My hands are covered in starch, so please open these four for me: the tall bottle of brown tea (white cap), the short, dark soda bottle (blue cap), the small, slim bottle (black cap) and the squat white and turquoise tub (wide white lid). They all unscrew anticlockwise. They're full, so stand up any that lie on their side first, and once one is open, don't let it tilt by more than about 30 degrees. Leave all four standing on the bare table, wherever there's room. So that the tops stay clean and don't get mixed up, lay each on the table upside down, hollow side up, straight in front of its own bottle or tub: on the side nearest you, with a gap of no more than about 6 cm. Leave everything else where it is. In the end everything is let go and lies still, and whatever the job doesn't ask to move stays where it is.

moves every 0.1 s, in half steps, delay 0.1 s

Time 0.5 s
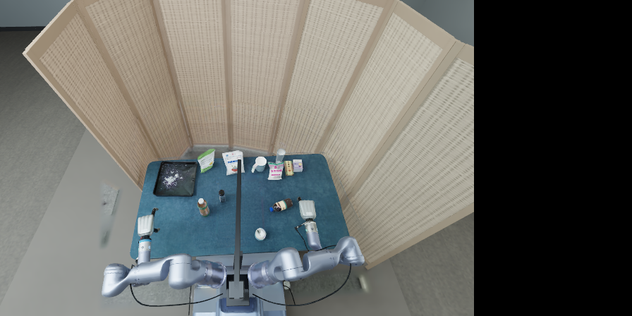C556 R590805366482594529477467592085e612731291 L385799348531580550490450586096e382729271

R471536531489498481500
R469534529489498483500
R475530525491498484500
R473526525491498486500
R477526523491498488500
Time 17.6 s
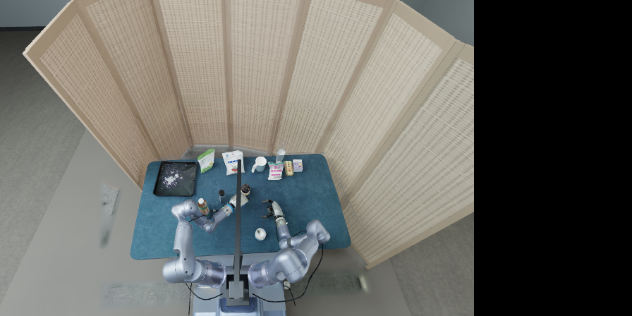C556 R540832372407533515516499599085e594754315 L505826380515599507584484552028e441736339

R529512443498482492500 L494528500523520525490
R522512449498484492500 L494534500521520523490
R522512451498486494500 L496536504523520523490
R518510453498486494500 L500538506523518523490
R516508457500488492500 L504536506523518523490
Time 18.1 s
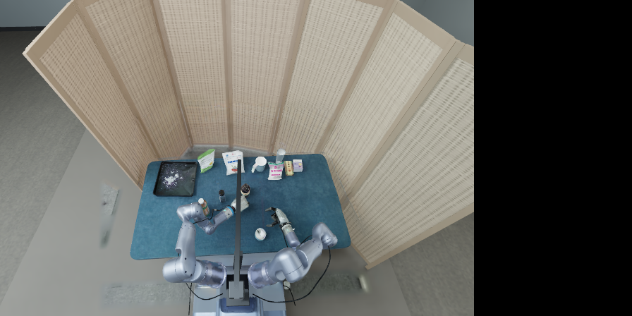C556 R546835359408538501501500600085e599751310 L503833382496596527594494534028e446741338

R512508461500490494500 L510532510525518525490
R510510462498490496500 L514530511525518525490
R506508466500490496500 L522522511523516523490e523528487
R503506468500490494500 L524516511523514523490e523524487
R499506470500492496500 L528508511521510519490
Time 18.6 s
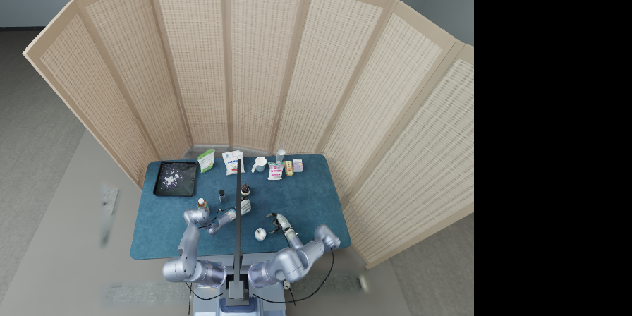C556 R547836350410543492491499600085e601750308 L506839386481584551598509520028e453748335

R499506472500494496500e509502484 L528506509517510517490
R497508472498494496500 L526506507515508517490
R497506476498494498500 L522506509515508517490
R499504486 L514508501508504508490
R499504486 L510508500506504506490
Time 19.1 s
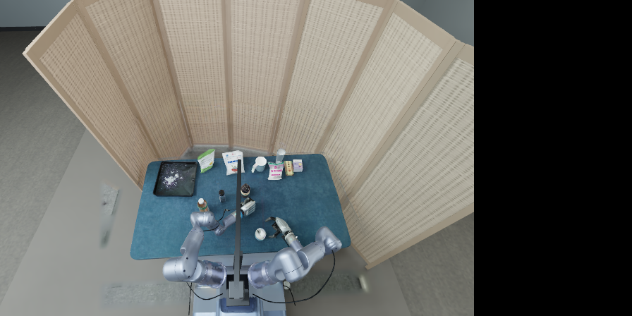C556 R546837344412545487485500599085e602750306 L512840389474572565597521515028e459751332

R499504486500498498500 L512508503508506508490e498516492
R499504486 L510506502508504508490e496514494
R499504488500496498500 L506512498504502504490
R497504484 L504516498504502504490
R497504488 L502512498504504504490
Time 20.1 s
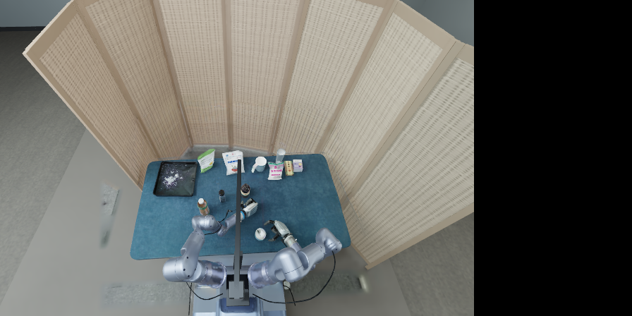C556 R545838339413547483481500598085e602751305 L515842391473565571596526513051e460756329

hold
hold
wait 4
R484510495 L498484498492496494500
R466520490 L496468498485492485500
R460520492 L494464504479488479500
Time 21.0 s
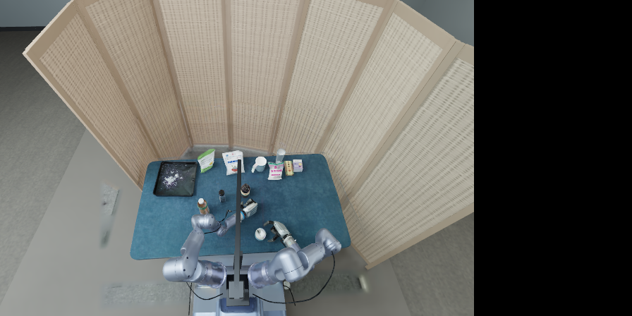C556 R543840338414547483481500598085e601753304 L514841389473569567596525513052e459753331

R468516495 L492472502475486477500
R478512497 L494482496475486477500
R486508499 L494488494475486477500
R494504502500500500460 L496490492473484477500
R500502502500500500460 L498488492473484477500
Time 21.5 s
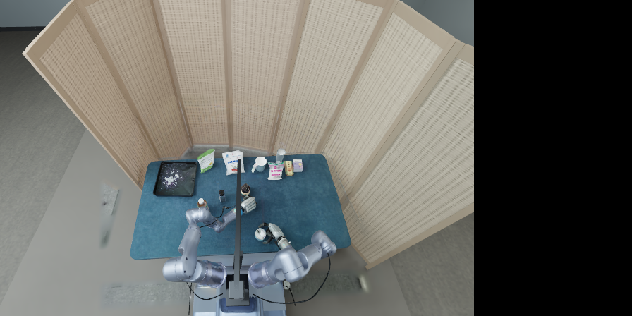C556 R536843336413547483481500598077e599758303 L513836388483587546597508522052e454745336

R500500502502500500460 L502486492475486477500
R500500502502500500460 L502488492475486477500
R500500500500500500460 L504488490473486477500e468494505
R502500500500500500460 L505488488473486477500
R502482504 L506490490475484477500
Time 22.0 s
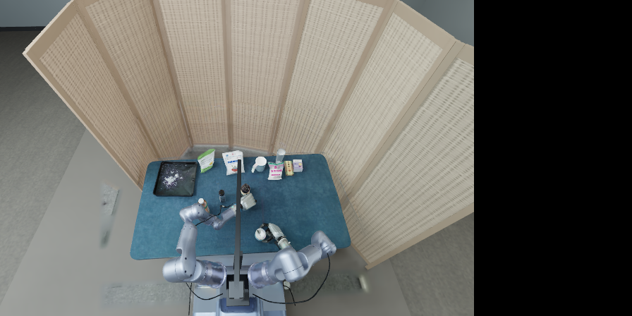C556 R536843337413547483481500598063e599758304 L514833385498598522594494535052e447742338

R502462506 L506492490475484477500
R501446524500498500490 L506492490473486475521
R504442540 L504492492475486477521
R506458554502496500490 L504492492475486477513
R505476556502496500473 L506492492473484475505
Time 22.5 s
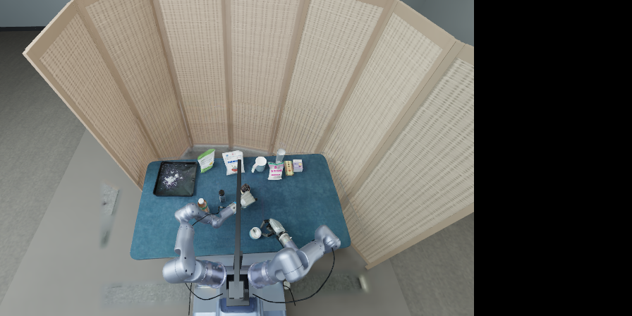C556 R537833342413546482480500598022e601749308 L517830383519598499585484550068e442742338

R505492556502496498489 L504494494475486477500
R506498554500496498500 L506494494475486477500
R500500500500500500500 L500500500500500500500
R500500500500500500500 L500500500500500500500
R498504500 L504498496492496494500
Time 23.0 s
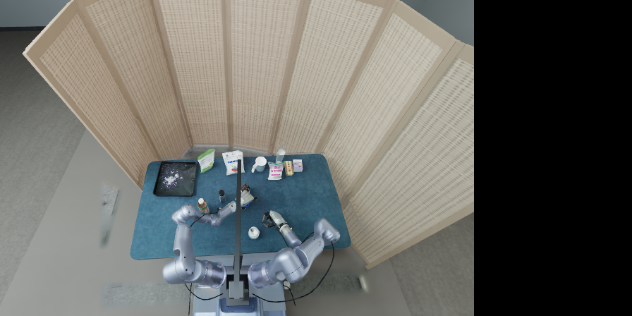C556 R538831350414547480478500597000e600744314 L518829381533594487578481559069e438743337

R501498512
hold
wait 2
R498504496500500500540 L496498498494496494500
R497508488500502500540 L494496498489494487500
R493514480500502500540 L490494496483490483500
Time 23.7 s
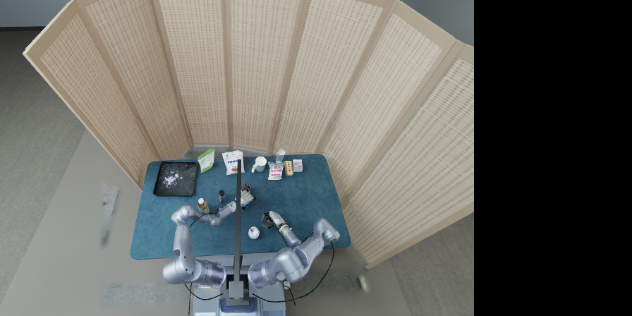C556 R537832351414547480477500597021e599745314 L518829381538591483575480563069e437744336

R493516476500502500540 L486494495479488479500
R493516478500502500540 L484492493475486477500
R495514480500502500531 L484494493477486479500
R495512480500502502517 L486492495477486477500
R495512482502502502508 L486494493477488477500
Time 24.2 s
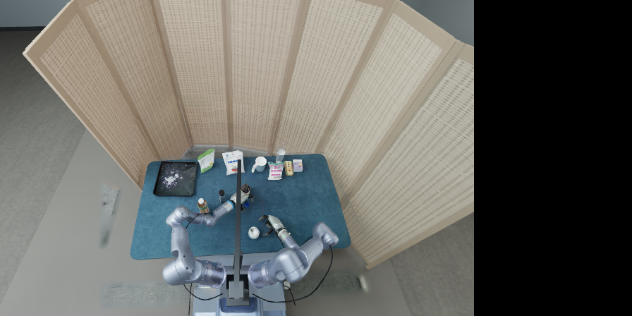C556 R536835345414547481479500598082e599750311 L515827379558576471563481575069e430745334

R495512484 L484494495477488479500
R493510484 L484494493477486479500
R495508486500502500500 L484494493477486477500
R497506488 L486494493477488477500
R498504494 L486494493479488479500
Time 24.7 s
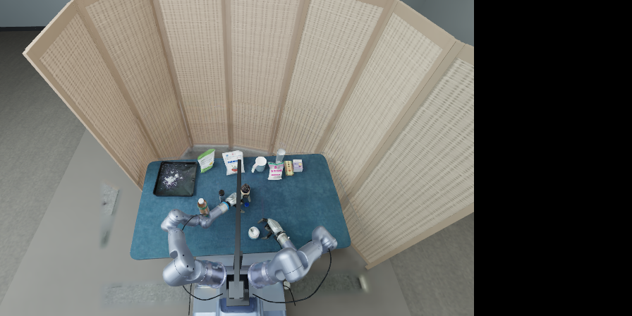C556 R535838342413547483480500598085e599754308 L512825378577554465549487586069e424748331

L488494493479488479500
L492498496487492487500
L492498496489492487500
L492494492483490481500
L492498494487492485500
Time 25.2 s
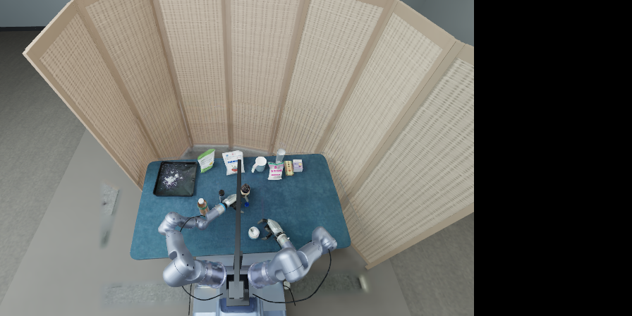C556 R534838341413546483480500598085e599755307 L509823376587534466539494592069e420750328

L492498496489492487500
L492496494485492485500
L496498494490496490500
L498502496
hold
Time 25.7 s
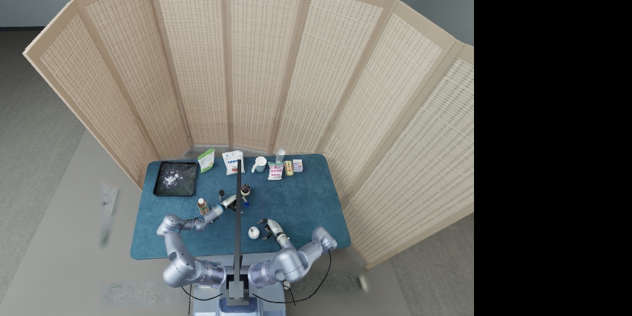C556 R534838341413546483481500598085e599755307 L507822376592521468533500595069e418752326

hold
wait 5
R482508495
R464518492
R458520492
R466518494
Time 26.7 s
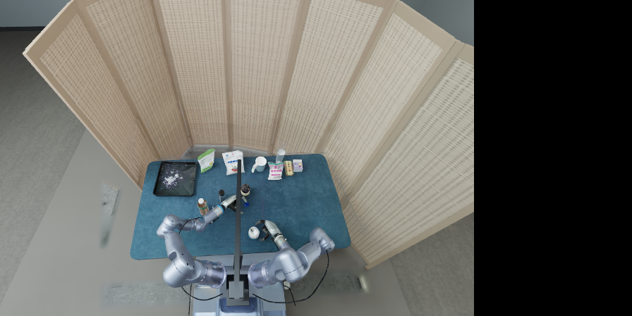C556 R530841340413547482480500598085e597758307 L507822375592521468533500594069e418752326

R478512497
R484508499
R494504502500502500460
R498502500500502500460
R502500502500502500460
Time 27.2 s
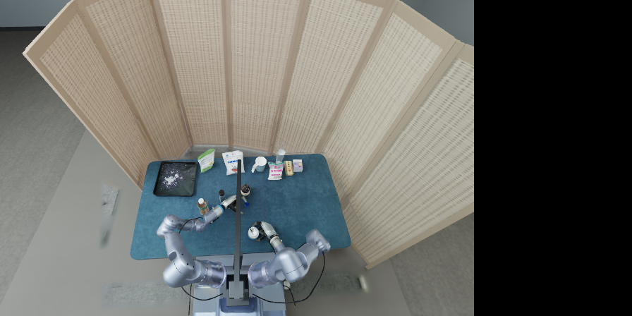C556 R525843339413547483480500598066e594762306 L507822375592521468533500594069e418752326

R500500502500500500460
R500500502500500500460
R502500502500500500460
R502480504
R502462506
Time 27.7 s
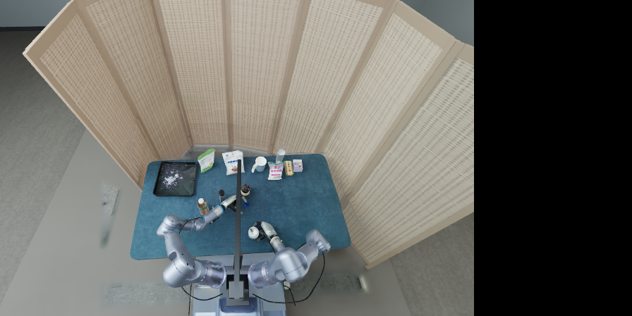C556 R525843339413547483481500598063e594761306 L507822375592521468533500594069e418752326

R507446522
R514444537500498500490
R522460549500496498490
R522476553500494500490
R522490551
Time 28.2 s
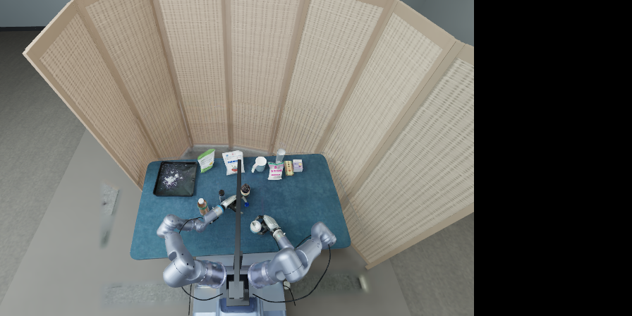C556 R529832347413546482479500598063e598751312 L507822375592521468533500594069e418752326

R522498551502494498490
R518504543
R516504541
R512506537500496500490 L512502501
R512506535 L522504501
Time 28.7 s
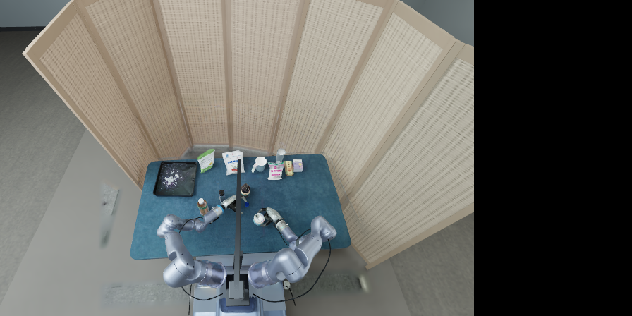C556 R534832358414546479477500597063e597745317 L507823375592521468533500594069e419752326

R511506531502494498490 L534504500
R509506528 L538506502
R509504526 L538506502
R507506522 L534506500
R505506520500496500490 L530504499
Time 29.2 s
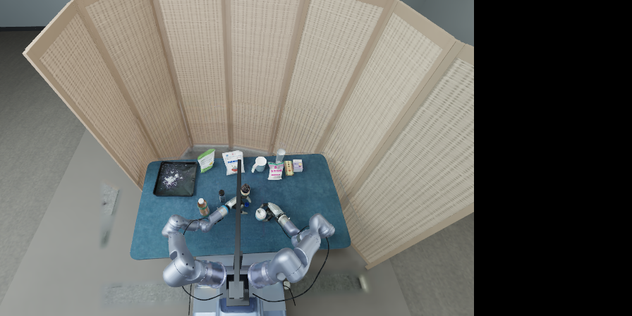C556 R538834366415547478475500597063e595744319 L515824376592521468533499594069e424755327

R503504520 L530504501
R503504518 L526504501
R503504512 L522504499
R502504508 L516502501
R500502506 L514500503
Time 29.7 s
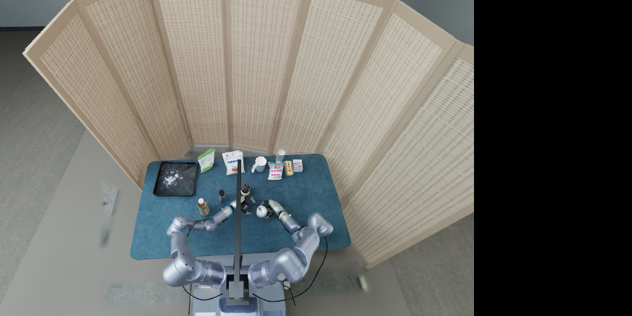C556 R540835370415547477474500597063e594744321 L521826375592521468533500594069e428758327

R500502506500496500490 L514502501
R500502506 L514502499
L514502501
R496500498 L514500503
L510500500
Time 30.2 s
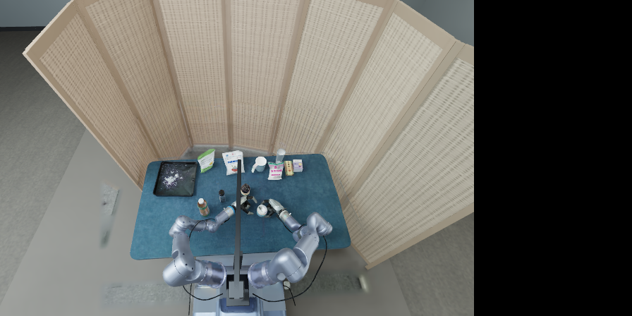C556 R540836372415547476473500596063e593744321 L524826376592521468533499594069e431759327

L504500500
hold
hold
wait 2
L522502493
L539504488
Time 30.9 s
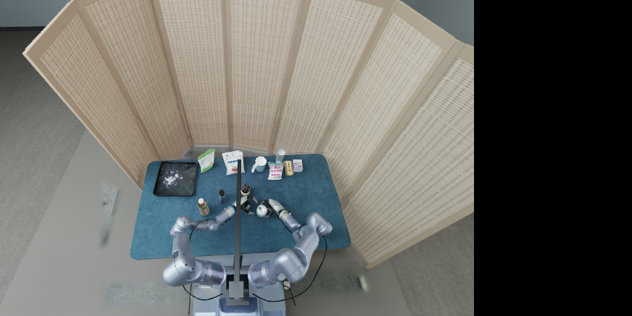C556 R540836372415547476472500596063e593744321 L525827376592521468533499594069e432759327

L533502485
L524504491
L522504495
L524504491
L518502495
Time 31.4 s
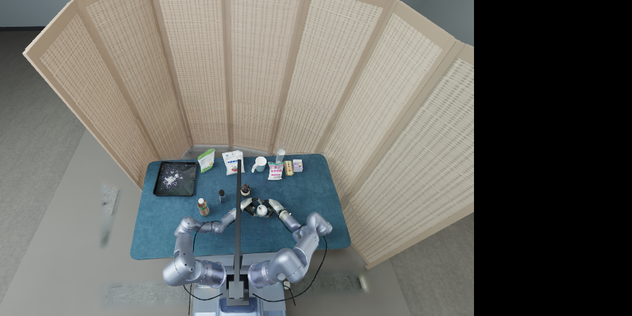C556 R540836372415547475472500596063e593744321 L532828373592521468533500594069e437761327

L514502495e518496505
L508500496500500502460e512494507
L502502498500500502460
L502500498498500500460
L502500498500500500460
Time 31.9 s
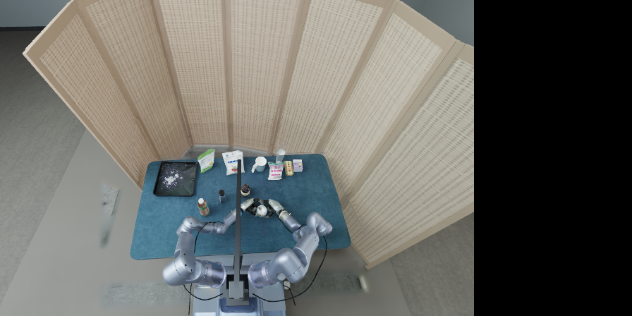C556 R540836371415547475472500596063e593744321 L535828372592522468533500595061e439761327

L500500498500500500460
R500500502500512500490 L500500498500498500490
R500500500500522500490 L500500498500494500490
R502500500500534504490 L502500496498492498490
R502500498500540504490 L502500496498490498490
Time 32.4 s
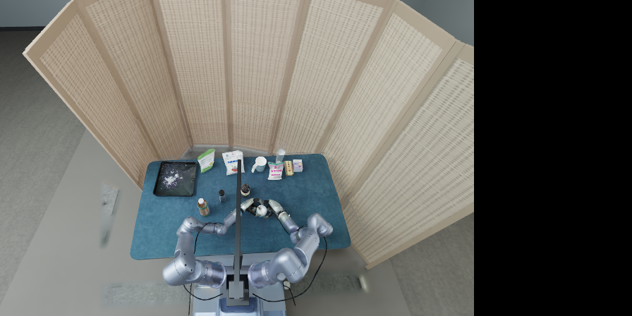C556 R539836371414548484481500598063e594746320 L534828373593522471530499595061e439762327

R502498498498542504490 L502500496498490498490
R502498500498542504490 L502498498498490498490e512500501
R500498500500542502490 L502498498500490500490e514498503
R500500498500542502490 L502500496500490502490
R500500498500540504490 L502500494500490500490
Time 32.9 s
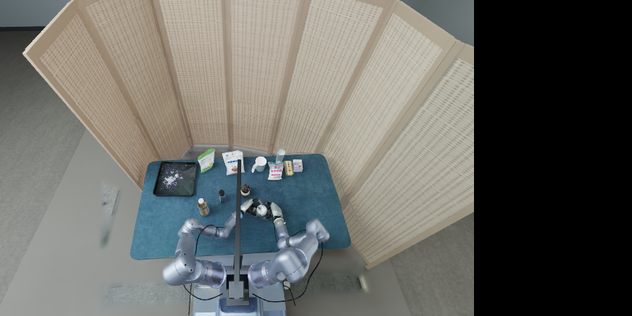C556 R539835371413548514516499599063e592755316 L534828373595522479521500598061e441763326

R500500498500540502490 L502500494500492500490
R500500498500540502490 L502500494500492500490
R500500496500540502490 L502500494498490500490
R500500496500540502490 L502500494498490500490e518500501
R500500498500540500490 L502500494498492498490e520500501
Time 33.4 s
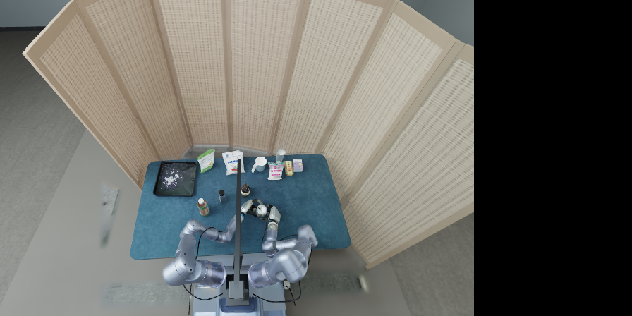C556 R539835370424547546552500586063e581770312 L534828372597521489511500599061e443765324

R500500498500540500490 L502500494502492500490
R500500498500540500490 L502502494500492500490
R500500500500524500490 L502496496
R500498502500508500490 L502490496
L502490496e509486512
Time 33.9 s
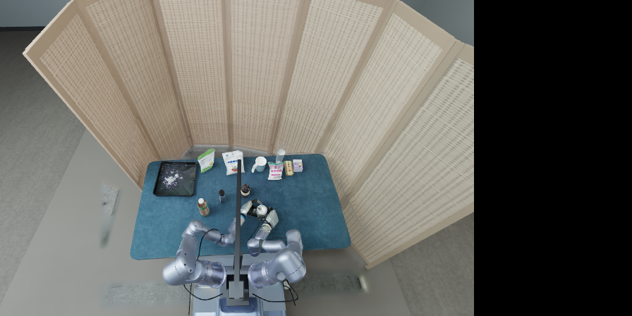C556 R538836370438547562571500571063e569778310 L534827372598521494506500600061e445765324

Le512488511
Re500494510 L500502496
Re500494510 L502504496
L502504496
L502504496
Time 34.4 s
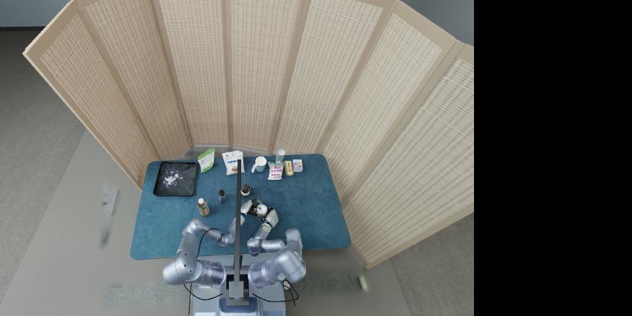C556 R538836370438547563571500570063e569777311 L534826372598521494506500600061e446763326

L502502496
L500502496
L500502496
L502472496
L502442496
L504456496
R500500498500492502490 L494482508506504506490
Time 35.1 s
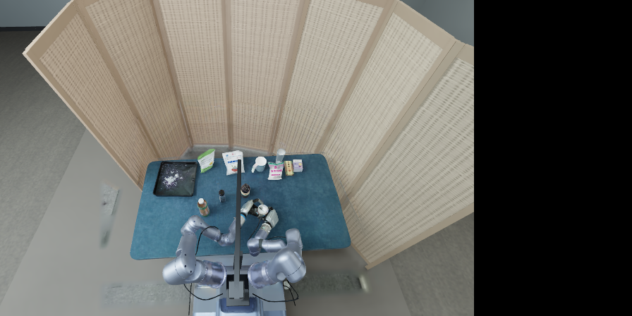C556 R538835370438547563571500571063e570777311 L536820370597521492508501600061e445760329

R500500498500482502490 L486498509509508514490
R500502500500472500490e543466518 L488498503515518519490
R500506500500466500490e547458522 L488498501517522523490e501456526
R500520500498470498490 L488498501521524525490e505452526
R498532498498478498490 L490498500521524525490
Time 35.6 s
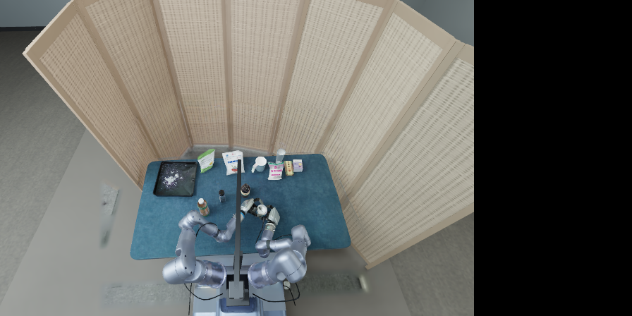C556 R539836371427546550556499583063e577771314 L534819370591536481523493597061e443753333

R498532496498488500490 L490498498521526525490
R500526498498494500490 L492496498521526523490
R498520498 L492496500523524521490
R496518496 L492498498523524521490
R498512496500498502534 L492498498523524521490
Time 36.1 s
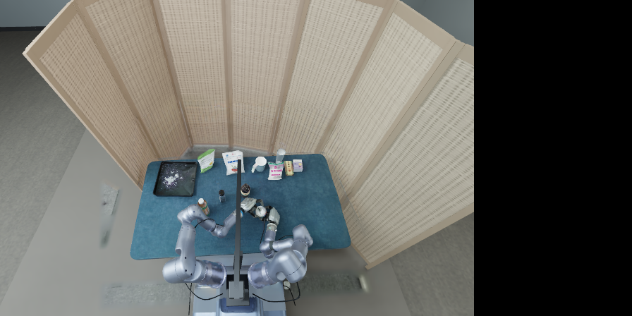C556 R539842371423547543549500587063e579770314 L532819367575559470547483587061e445743337

R500506498500500500534 L492498498523524521490
R500502498500500500526 L492498498525526521490
R498502498498500500506 L492498496525526519490
R512490491 L492496496525524519490
R527478483500498502500 L492498494525524517490
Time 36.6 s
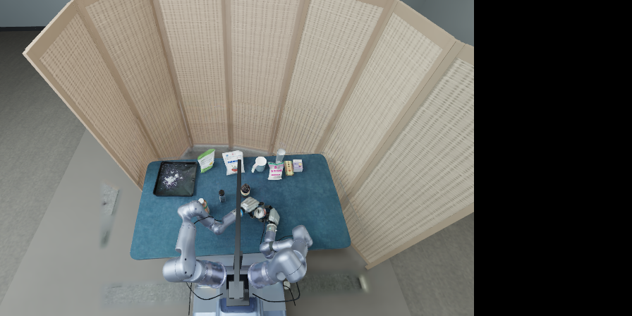C556 R539842371423547543548500588084e580770313 L530820365555577469569478569061e447737339

R547462488502494502500 L494496496525524515490
R552454492504492504500 L492498498525522515490
R538466498502494502500 L496496500518514509490
R519468515502488506477 L498498498520516509490
R508458534504482510477 L496498496525522513490
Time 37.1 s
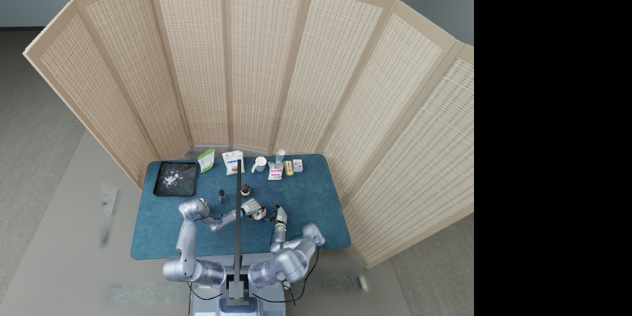C556 R548833369419543540544500590082e590760313 L529820362539589476583477550061e449733340

R500458548506480508489 L494498494529524515490
R480468547504482510500 L494498494529524513490
R470474543504484508500 L494500492528524511490
R470476541504486506500 L492502494530524511490
R466480532502488508500 L490504496530524511490
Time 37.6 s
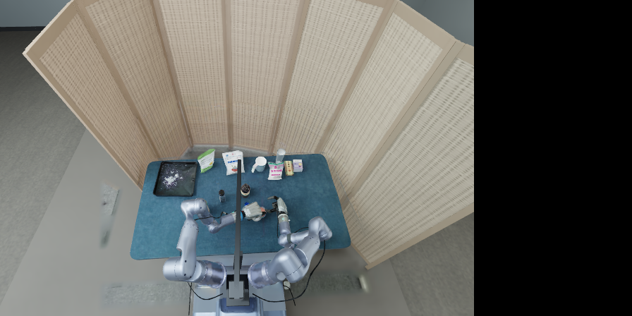C556 R546825380411534529530499595066e594749318 L527821359523597492595479525061e452731340

R469482531502490506500 L490504494530526511490
R471484527500492504500 L490506494530526509490e496506500
R471484525500492506500 L490508494530524507490e494512500
R475486521500494506500 L486512491530522507490
R477488519502494504500 L488512489530524507490
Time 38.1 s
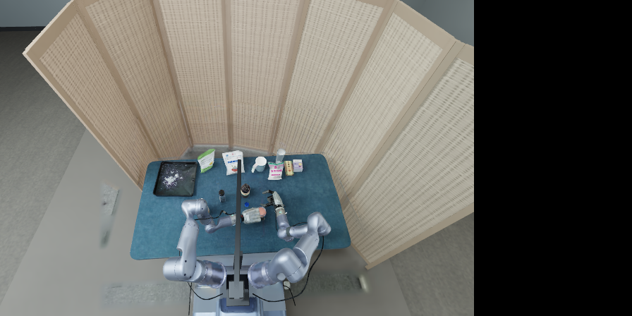C556 R539820387407529522523500597066e593745321 L524824356514598514599486498061e453732340

R477488517502494504500 L493514488530524507490
R479490517500494502500 L493516486532524505490
R479490515500494502500 L497518480530524505490
R481490515500496504500 L499518478530524505490
R483492511 L507518478530524503490
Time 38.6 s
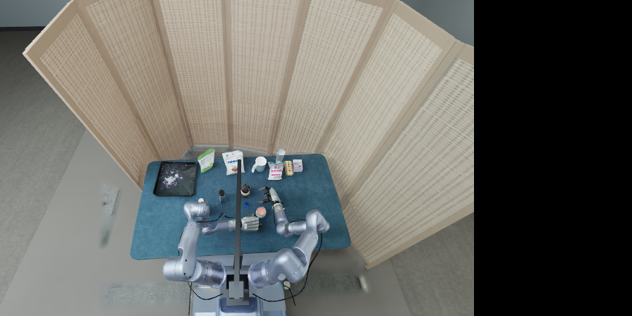C556 R533817391405526518518499598066e591743324 L522828352513592538596498473061e455737338

R485492511500496502500 L511520478530524501490
R488494509 L517518481530524501490
R490494508500496502500 L521516481530522501490
R492496506 L529512487532522501490
L532510491532524501490
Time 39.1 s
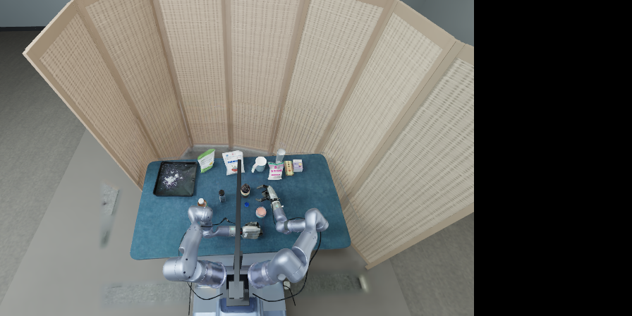C556 R531816394404524515515500599066e590742325 L525833347520579558588511454061e458744336

L536506500530522501490e504518490
L536504502528520499490e502518492
L534500506524518499490
L532502505522516499490
L530502507522514499490
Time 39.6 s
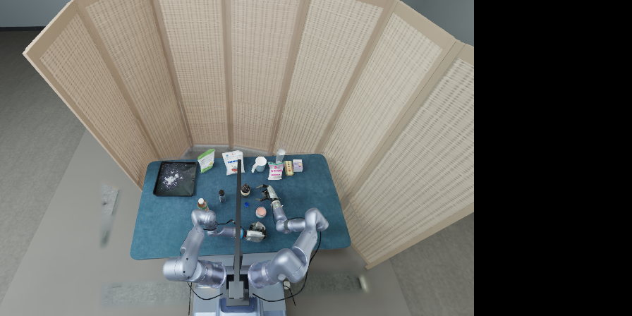C556 R530816394404524515515500599066e590742325 L533835346531563571578525443061e461749333

L524502507518512499490
L516500505510508498490e492512496
L514502505508506498490e488512495
L512502507510506498490
L512502509510506496490
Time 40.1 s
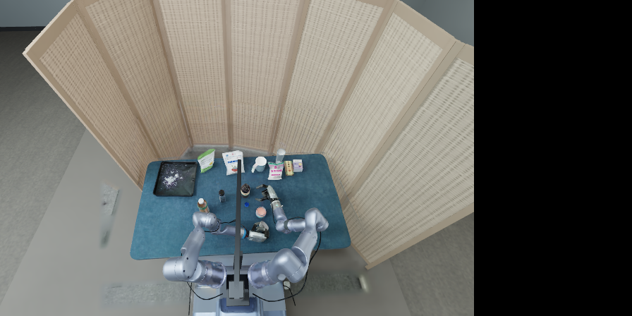C556 R530816394404524515515500599066e590742325 L538837347538554575573532440061e462752331

L510506504508506496490
L508508502508506498490
L506506502506504498490
L504500502502500498537
L502496502500500498537
